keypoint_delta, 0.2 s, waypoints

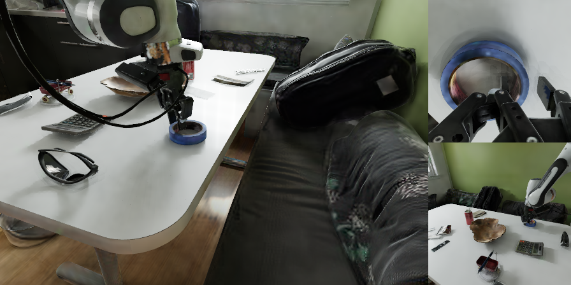R -88 298 602, 11 99 10, -68 0 73, 40. Camera 322, 2 51 86, 100 -4 0

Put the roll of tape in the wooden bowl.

R501501501504499497498499504
